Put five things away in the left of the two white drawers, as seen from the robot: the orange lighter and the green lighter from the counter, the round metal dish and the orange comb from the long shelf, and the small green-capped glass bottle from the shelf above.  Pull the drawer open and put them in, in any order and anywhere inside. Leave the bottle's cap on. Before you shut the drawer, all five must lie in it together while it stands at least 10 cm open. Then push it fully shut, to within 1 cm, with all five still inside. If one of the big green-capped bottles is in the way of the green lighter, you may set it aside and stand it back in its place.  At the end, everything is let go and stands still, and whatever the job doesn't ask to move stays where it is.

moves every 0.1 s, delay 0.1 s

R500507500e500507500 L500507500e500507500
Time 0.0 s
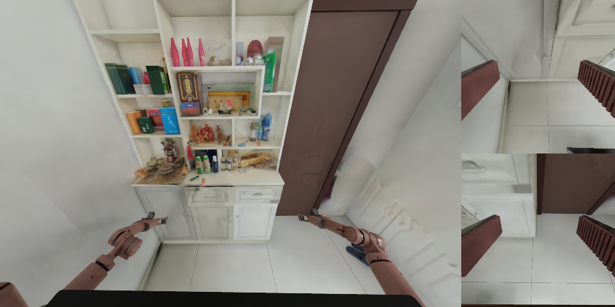C529 R616684383500567574600499500080e617630256 L386688384498569572600504499082e384629258 E500528

R497509503e501514501 L498519496e500514498
R497513503e501517501 L498523496e500518498
R499515502e500517501 L499521497e500517499
R499515502e500517501 L499521497e500518499
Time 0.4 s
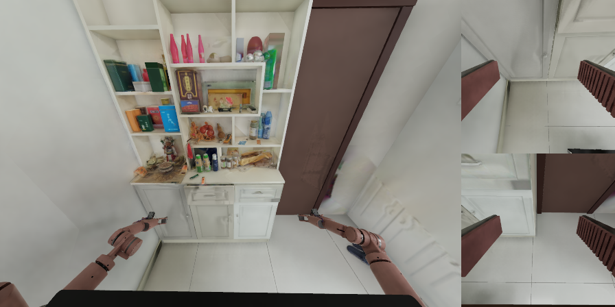C529 R617688386499567574600499502080e619633259 L387691383496569572600504501082e386632257 E500528

R498515502e500518501 L499521497e500518499
R498515502e501518501 L499521498e500518499
R498514502e501517501 L499521498e500518499
R499514502e500517501 L499520497e500517499
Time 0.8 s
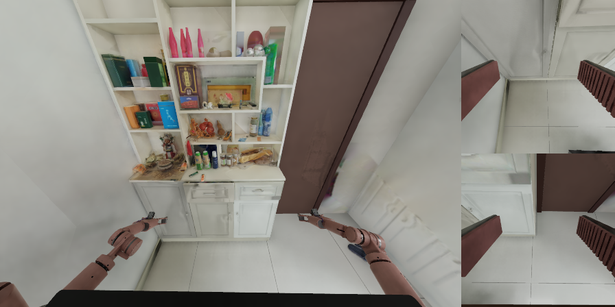C529 R615689383500567574600499500080e616634256 L386692384498569572600504500082e383633258 E500528

R499515502e500517501 L498521497e500517499
R498515502e501518501 L498521498e500518499
R498514502e501518501 L499521498e500518499
R499509502e500512501 L499515497e500512499
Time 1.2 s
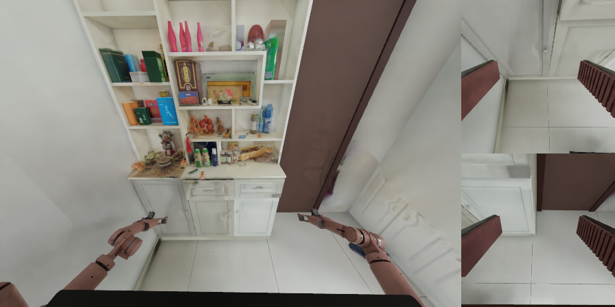C528 R615686385500567574600499501080e617631257 L386690383497569572600504500082e384630258 E500528

R499503502e500505501 L499509497e500506499
R498499503e501503501 L499506497e500503499
R498500502e501504501 L499506497e500504499
R498500502e501505501 L499506498e499505499
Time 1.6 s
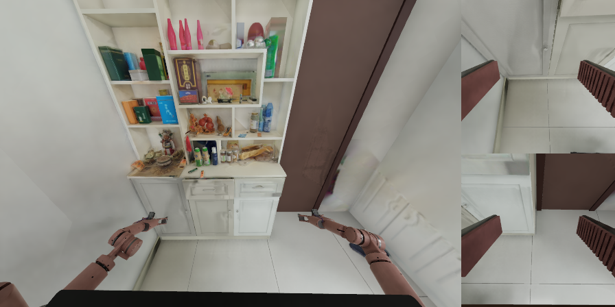C528 R617686386501567574600499500080e616630259 L387689387498569572600504499082e384630262 E500528

R498500502e501506501 L499505498e499506499
R499500502e501505501 L499506498e500505499
R499499502e501503501 L499506497e500504499
R498499502e500504501 L499506497e500504499
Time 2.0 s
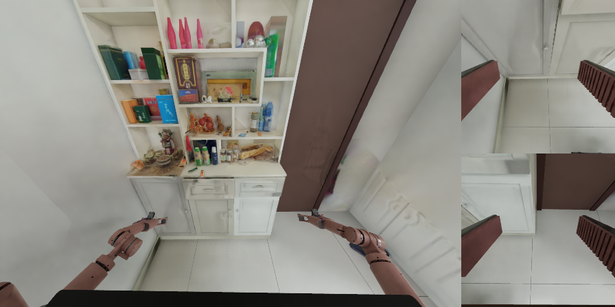C528 R616685386501567574600499500080e616630259 L387689387498569572600504499082e383630262 E500528

R498500502e500505501 L499506497e500505499
R499500502e501506501 L499506497e500506499
R499501502e501505501 L499507498e500505499
R498500502e501504501 L499506498e500504499
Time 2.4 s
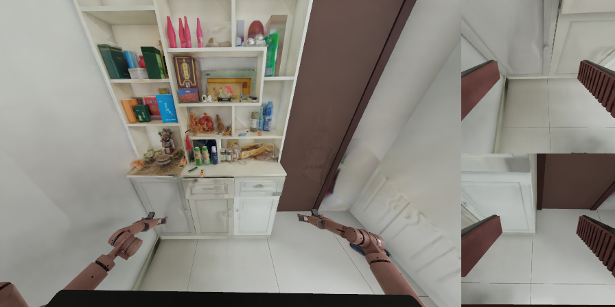C529 R610687386500567574600499501080e612632259 L381691385497569572600504500082e379631259 E500528

R498500502e501505501 L498506497e499505499
R498499502e501506501 L499506497e499506499
R499500503e501504501 L499507497e500504499
R499500502e501503501 L499505498e500503499
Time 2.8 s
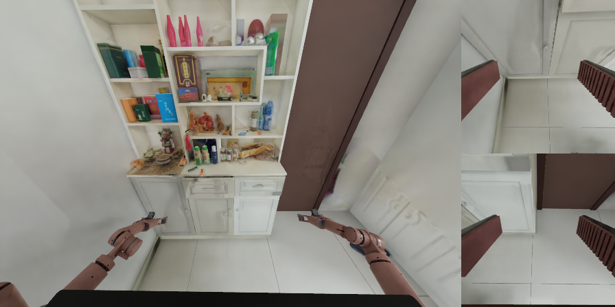C529 R610687386500567574600499501080e612632259 L381691385497569572600504500082e379631259 E500528

R498500502e501504501 L499506498e500504499
R498500502e501505501 L498506497e500505499
R499498502e501505501 L498505497e500505498
R499498502e500502501 L499505498e500502499
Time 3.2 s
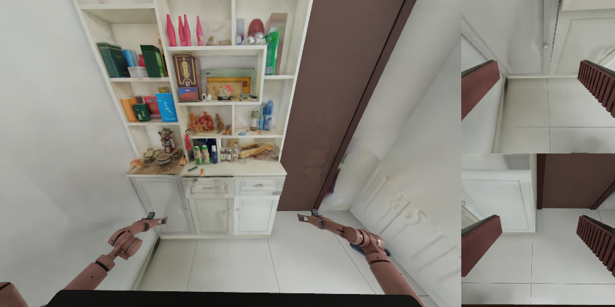C529 R610688386500567574600499501080e612632259 L381691385497569572600504500082e379631259 E500528

R498497502e500500501 L499503498e500500499
R498497502e500500501 L499504497e500500499
R499498502e500500501 L499504497e500500499
L499502498
hold
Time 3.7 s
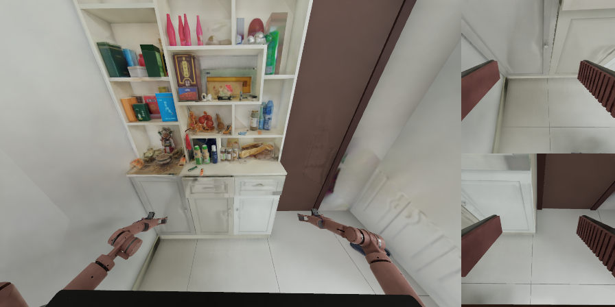C529 R616689384500567574600499501080e618634256 L387693383497569572600504500082e384633256 E500528

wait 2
R498490499500499500500 L507500495501505502500
R496478499500497500500 L513499490503511505500
R494465500500495500500 L520499482506518508491
R491457500500495500500 L526499476507522510491
R489447499501494500493 L531499470509525513487
